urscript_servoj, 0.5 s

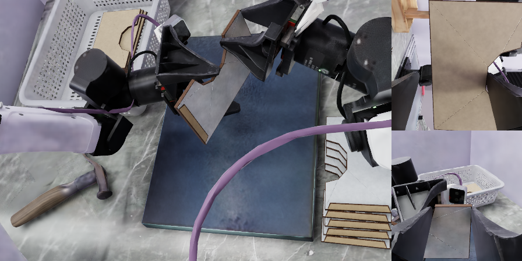R joints 17 93 43 72 -46 17, 362 -57 274, 40 88 26, 91 -41 -1, 49. L joints -25 112 50 69 56 -101, 315 -18 199, 15 -99 7, 8 9 99, 85. Camera -19 -189 717, 43 33 -84, 13 -95 -30
servoj([0.2899, 1.6183, 0.7467, 1.2528, -0.8048, 0.3009]) # right
rq_move(108) # right
servoj([-0.4416, 1.9610, 0.8661, 1.2110, 0.9788, -1.7703]) # left
rq_move(2) # left

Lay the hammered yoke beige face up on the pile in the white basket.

servoj([0.2889, 1.6185, 0.7468, 1.2519, -0.8060, 0.3008]) # right
rq_move(233) # right
servoj([-0.4548, 1.9347, 0.8708, 1.1919, 0.9479, -1.7644]) # left
rq_move(0) # left
